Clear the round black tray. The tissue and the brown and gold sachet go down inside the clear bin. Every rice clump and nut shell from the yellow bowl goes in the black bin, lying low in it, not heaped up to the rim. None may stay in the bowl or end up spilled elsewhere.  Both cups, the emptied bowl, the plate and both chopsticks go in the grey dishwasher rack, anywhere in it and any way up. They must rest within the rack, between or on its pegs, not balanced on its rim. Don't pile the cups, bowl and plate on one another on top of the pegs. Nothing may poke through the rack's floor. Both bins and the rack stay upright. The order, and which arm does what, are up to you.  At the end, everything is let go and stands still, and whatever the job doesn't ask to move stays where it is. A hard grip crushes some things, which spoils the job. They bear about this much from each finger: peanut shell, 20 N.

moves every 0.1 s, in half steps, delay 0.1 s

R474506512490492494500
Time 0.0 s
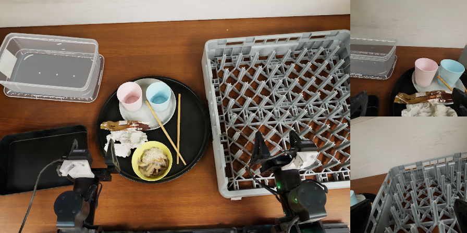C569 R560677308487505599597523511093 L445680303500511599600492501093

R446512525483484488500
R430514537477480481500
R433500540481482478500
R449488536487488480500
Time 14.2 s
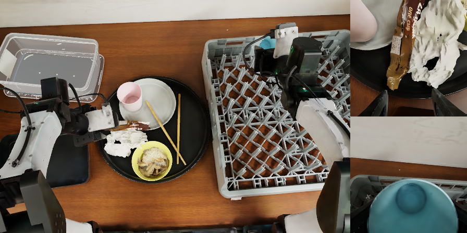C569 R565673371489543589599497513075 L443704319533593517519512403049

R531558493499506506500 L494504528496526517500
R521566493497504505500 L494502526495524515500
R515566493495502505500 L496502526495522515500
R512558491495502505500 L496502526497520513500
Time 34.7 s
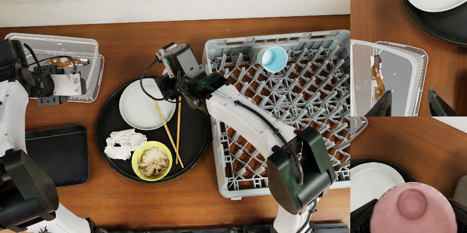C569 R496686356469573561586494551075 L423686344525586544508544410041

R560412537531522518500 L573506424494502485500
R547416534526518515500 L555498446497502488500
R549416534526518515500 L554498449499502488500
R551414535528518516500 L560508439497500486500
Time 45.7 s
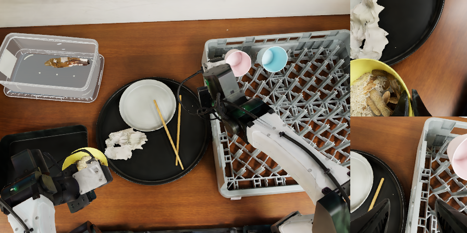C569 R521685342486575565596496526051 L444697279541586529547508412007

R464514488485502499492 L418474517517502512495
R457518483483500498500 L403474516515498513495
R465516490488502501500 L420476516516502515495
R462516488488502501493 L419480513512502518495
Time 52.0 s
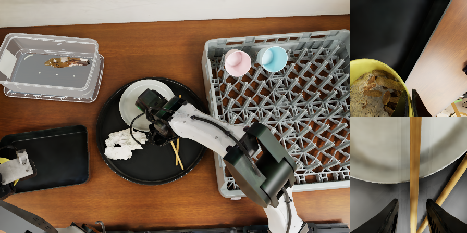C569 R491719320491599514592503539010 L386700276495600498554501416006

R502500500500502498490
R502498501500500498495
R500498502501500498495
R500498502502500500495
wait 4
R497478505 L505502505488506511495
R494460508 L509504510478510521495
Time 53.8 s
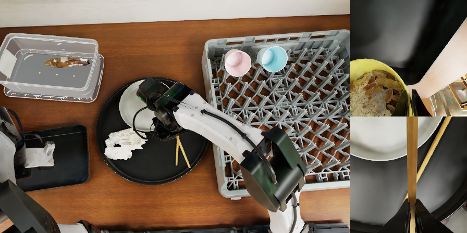C569 R498702320497599511594499535007 L387702285461589477537492407006

R557430516505504511495 L496508482474504531495
R554442510502502510495 L500508482477504526495
R564448504500502508495 L499506480477504526495
R571456498497500507495 L499502480477504526495
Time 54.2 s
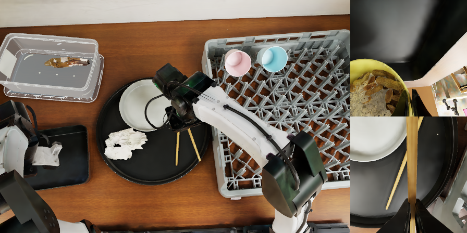C569 R506695323496599513595500531007 L387703286450582472534489407006

R563464496497500507495 L500502482479504523495
R566464499499500506495 L500502482481504525495
R571466496497500507495 L500500482482504527495
R563470496499500506495 L500500482481504523495
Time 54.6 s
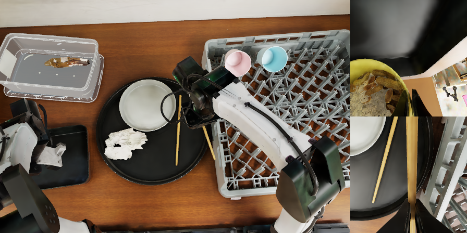C569 R518692323497599511596500528007 L387703287441575470531487406006

R567470497499502506495 L500498482481504525495
R572472494497502507495 L500496482482506527495
R563474496499500506495 L500496482483504524495
R567476495499500506495 L500496482482506527495
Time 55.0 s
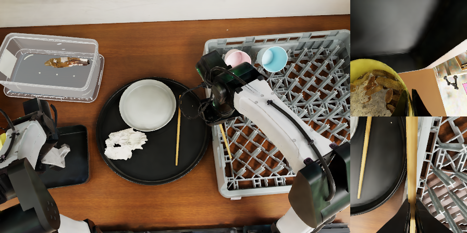C569 R530690324498600509597500523007 L388703288433567469529484405006

R570480494499500506495 L500496482482506529495
R562482494499500506495 L500496482484506526495
R567482495499500506495 L500492482484506526495
R570482494499500504495 L498490484482506531495
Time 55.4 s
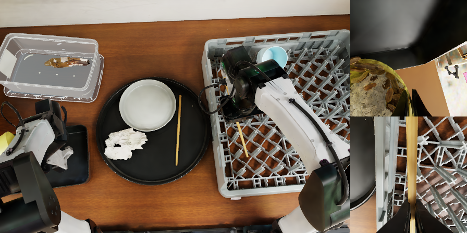C569 R541690324499600508598500520007 L388702289426559468527482405006

R562484494 L500490484484506526495
R562486494499498506495 L498488484484506528495
R568488493499498506495 L499482486484508530495
R560488492499500506495 L499484486486508528495
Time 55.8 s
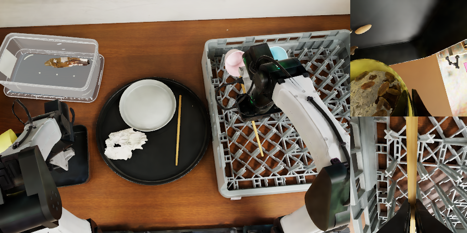C569 R553690325500600506599499516007 L389701290419550469525481405006

R562490492499500506495 L501478485484508528495
R566494493499498506495 L501474485484508530495
R558494493 L501476487486508528495
R560496492501498506495 L500474490486508530495
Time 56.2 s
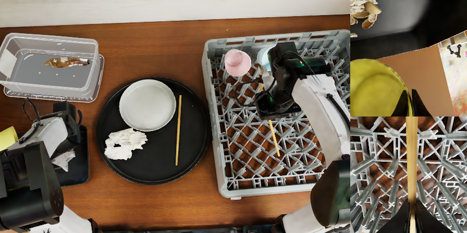C569 R565691325500600504599499512007 L389699291413540470524480405006

R562500494499500504495 L502472489484510530495
R554500494 L502476489488508527495
R552504496 L502472491490510529495
R549508499499498504495 L502472491490510529495
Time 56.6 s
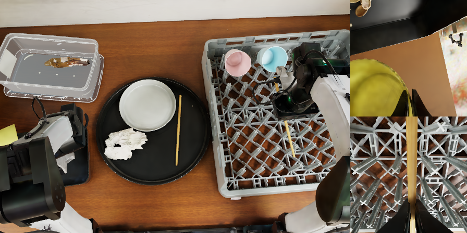C569 R574691325500600503600499510007 L390696291409530471523478405006

R549510499 L503474493490510527495
R535510502 L501480494493508522495
R528508506499498504495 L501480496494508520495
R525504509 L501480496494508520495
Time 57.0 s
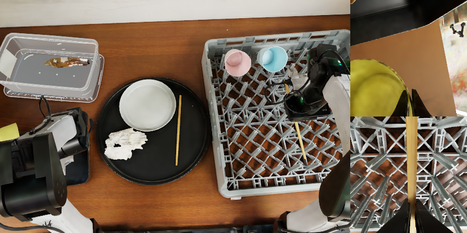C569 R581693324500600500600500508007 L390694290406522473522476405006

R525502511 L503484497496508517495
R524496513505498505495 L502484500500506516495
R522494515505498505495 L502484501499506515495
R521494518507498503495 L501486504501506514495
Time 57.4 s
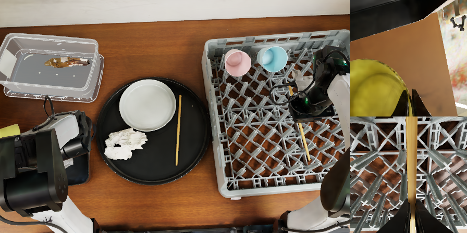C569 R585695323500600498600501507007 L391693289405517473522473406006

R521494518507498503495 L501486506504508516495
R519492518507498503495 L501484506503508514495
R514492517507500503495 L499486506503508512495
R510490518507498504495 L499488506502508510495
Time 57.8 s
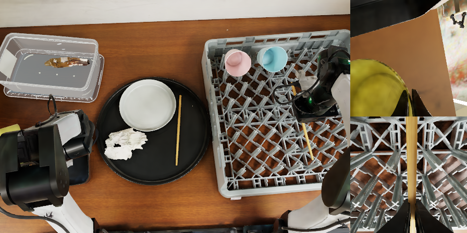C569 R587696323499600498600501507007 L391692289405515474522476406006

R506490517507498504495 L499490504500506508495
R506490515507498504495 L499490504498506509495
R505490513507498503495 L499490504497506507495
R505490513507498503495 L499494506499506506495
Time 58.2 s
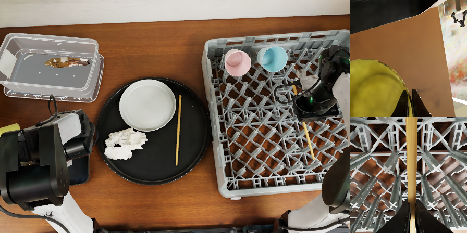C569 R587695324499600498600501507007 L391691289404513475522476405006

R503492512507500503495 L499494502
R500494510
R497496505
R499498502 L501500494
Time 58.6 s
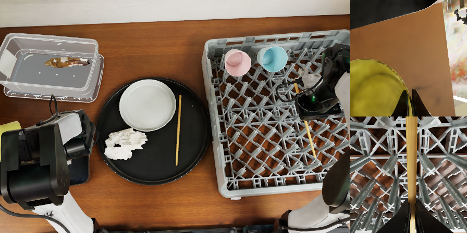C569 R588694325499600500600501507007 L391691290403511477520477405006

L501502494
L501502494
L501500496
hold
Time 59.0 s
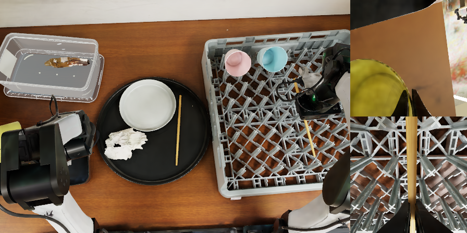C569 R588694325498600501600502507007 L391691290403510477520476405006

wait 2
R496514493
R491530488
R490548482
R489552478
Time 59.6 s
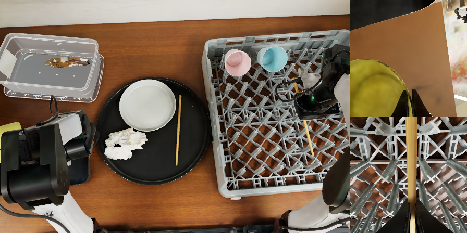C569 R588698326499600503600501507007 L391691290403510477520475405006

R492536483
R492534483
R493536487
R493540485494498501495
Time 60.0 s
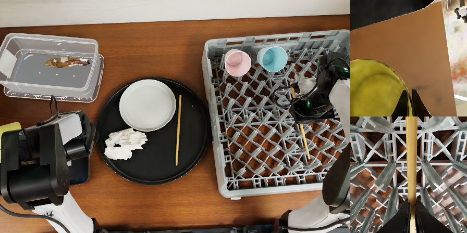C569 R588703326499600505600501507007 L391691290403510477520475405006

R490538484492498502495
R491536486490500502495
R493536487490500502495
R493536489490500502495
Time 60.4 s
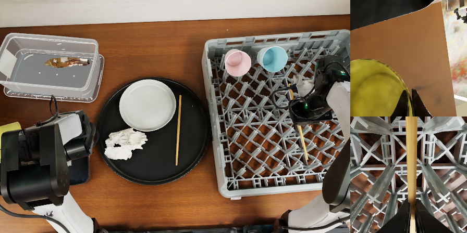C569 R588706327499600505600501507007 L391691290403511477520475405006

R493536487492500502495
R493532487492500502495
R490526484492500502495
R490522484490500502495
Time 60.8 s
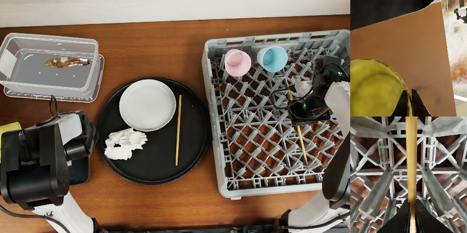C569 R588708327499600505600501507007 L391691290403511477520475405006

R492520483490500502495
R492520483492500502495
R493516485492498502495
R492516483492498502495
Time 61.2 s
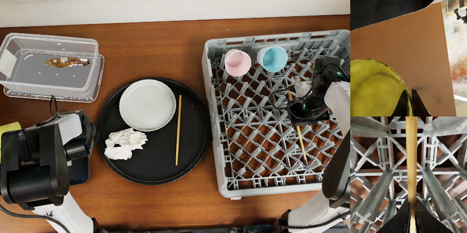C569 R588709327499600504600501507007 L391691290403511477520476405006

R493514487494500501495
R495512489
R497506495
hold
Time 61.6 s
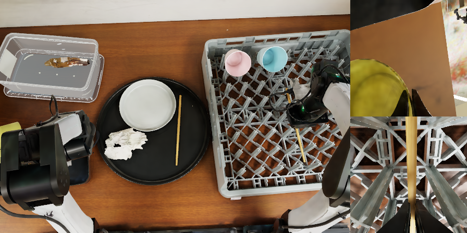C569 R588711325498600501600502507007 L391691290403511477520476405006

hold
R500500498500500500514
R500500498500500500508
hold
hold
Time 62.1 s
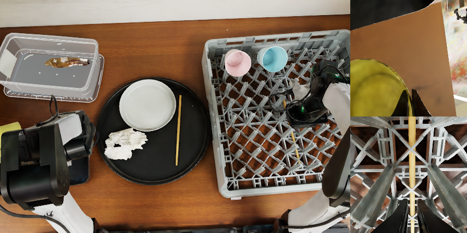C569 R587711325497600501600502507012 L391691290403511477520476405006

hold
hold
R503482503 L497498497506494488495
R504464509 L492498494509490475495
R501446512 L490494490508486463495
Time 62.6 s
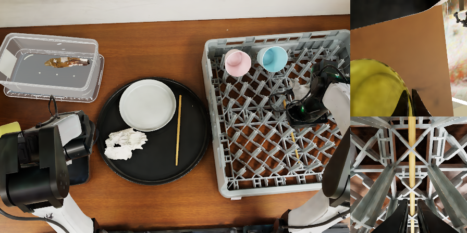C569 R587710324497600499600503507013 L391690291404516477521486403006

R498436519 L489498480496486454495
R484432518507502496500 L491506479496486448495
R471426517509502496500 L491508490504486448495
R455428517511502495500 L499504502513486450495
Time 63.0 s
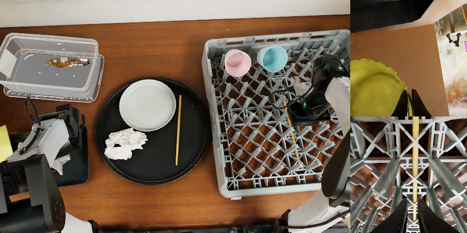C569 R584705324496600495600504507013 L390689286412537469526482405006

R448430516515504494500 L504502509519486450495
R435442513516506496500 L513502513524486451495
R428452510514508497500 L519500520528486452495
R424458509512510497500 L527500527532486454495
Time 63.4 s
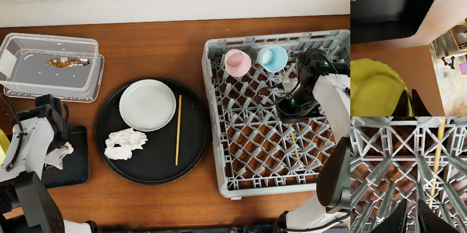C569 R574700325497600497600503508013 L391688286426559467530486406006

R423460505510512498500 L530500530535486455495
R424458507510512498505 L534500533537484457495
R422456510512512499505 L539498534538484458495
R421452514514512499500 L542496540540482460495
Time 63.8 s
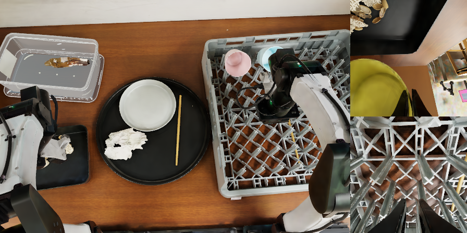C569 R560698324498600496600502507018 L396688289443578473534493406006

R423454512512512499500 L544494541542482460495
R423454512510514500500 L547492545544480461495
R423458512511514502500 L551490544544480461495
R421464512509512502505 L554490547544480461495
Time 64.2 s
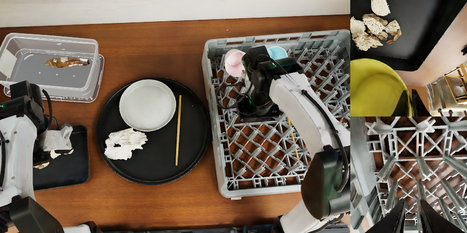C569 R547694324498600499600502504018 L403687293460590485542503409006

R420472508506512501505 L554488549544480461495
R419476506504512499500 L553488551546480461495
R417476507504512501500 L553486551546480459495
R417476507504512501500 L555484553546480459495
